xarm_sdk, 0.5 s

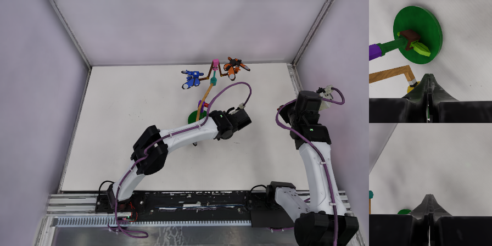R 308 -341 239, 80 -26 -54, -57 -62 -54, 0. L 295 -78 108, 61 -1 -79, -66 -55 -51, 0. Camera -150 17 968, 48 2 -88, -1 -100 -3
right.set_servo_cartesian([307.7, -341.3, 238.8, -135.0, -39.8, -75.2])
right.set_gripper_position(0)
left.set_servo_cartesian([294.9, -78.2, 107.6, -147.3, -20.3, -62.8])
left.set_gripper_position(0)

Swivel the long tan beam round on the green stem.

right.set_servo_cartesian([307.4, -343.3, 250.1, -133.7, -40.6, -75.6])
left.set_servo_cartesian([311.8, -58.7, 90.8, -142.3, -19.3, -59.9])
